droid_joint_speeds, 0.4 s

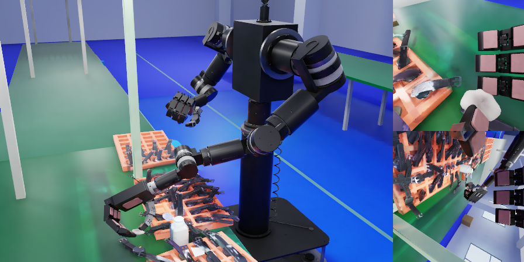R joints 115 -66 -128 -71 -8 -68 29, 356 -114 300, -29 94 -18, 84 34 42, 66, tips -27 91 161, -18 158 184, -22 182 160, -20 202 133. L joints 34 85 122 27 140 15 59, 731 436 94, 5 -27 -96, -88 -47 9, 30, tips -21 -99 157, -33 -128 147, -40 -149 123, -39 -166 96. Camera 940 1680 945, -32 -88 -34, -94 34 0

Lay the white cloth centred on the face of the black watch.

[0.00, 0.00, 0.00, 0.00, 0.00, 0.00, 0.00, 0.44, 0.000, 0.000, 0.000, 0.000, 0.000, 0.000, 0.000, 0.000, 0.000, 0.000, 0.000, 0.000, -0.01, -0.02, 0.08, -0.03, -0.13, -0.04, 0.05, 0.76, 0.000, 0.000, 0.000, 0.000, 0.000, 0.000, 0.000, 0.000, 0.000, 0.000, 0.000, 0.000]
